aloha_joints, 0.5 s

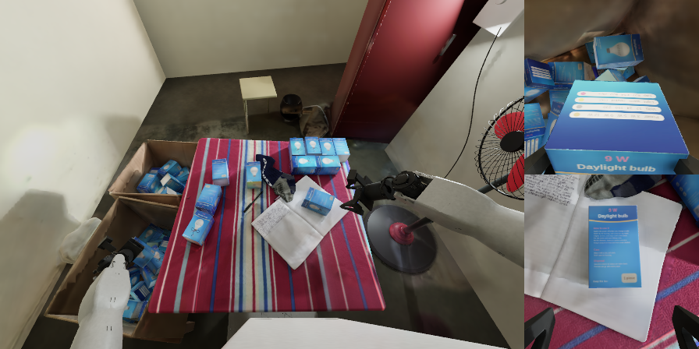R joints -30 -68 60 104 -37 -29 30, 499 -252 158, 25 51 -82, 89 -45 -1, 88. L joints -21 21 22 -81 62 31 -24, 352 616 -63, 43 30 -85, 78 -60 18, 66. Torso joints -161. Base. Head 0 57. Camera 160 62 830, 55 0 -84, 0 -100 0
[-0.367, 0.360, 0.382, -1.411, 1.080, 0.543, -0.427, 0.73, -0.520, -1.180, 1.048, 1.811, -0.644, -0.498, 0.520, 0.97, -0.161, 0.000, 0.000, 0.000, 0.000, 0.995]

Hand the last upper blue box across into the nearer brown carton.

[-0.357, 0.361, 0.378, -1.396, 1.078, 0.541, -0.430, 0.72, -0.521, -1.175, 1.049, 1.808, -0.641, -0.498, 0.520, 0.99, -0.161, 0.000, 0.000, 0.000, 0.000, 0.997]
